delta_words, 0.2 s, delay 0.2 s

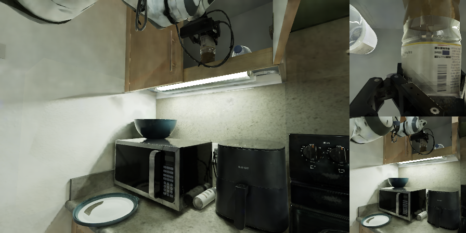R 162 -396 740, 49 35 80, -85 0 52, 66. Camera 371, 0 -6 100, 100 -1 0

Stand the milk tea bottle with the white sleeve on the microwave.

R left 2 up 19 away 1 tipaway 0 close 40
